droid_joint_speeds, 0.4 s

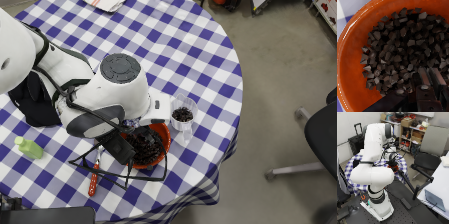R joints -36 48 -9 -115 22 163 -15, 376 -421 60, 0 -1 -100, 74 67 -1, 7. Camera 81 -487 822, 44 -2 -90, -6 -100 0

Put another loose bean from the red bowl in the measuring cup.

[-0.08, -0.13, -0.01, 0.16, -0.24, -0.28, -0.38, 1.00]
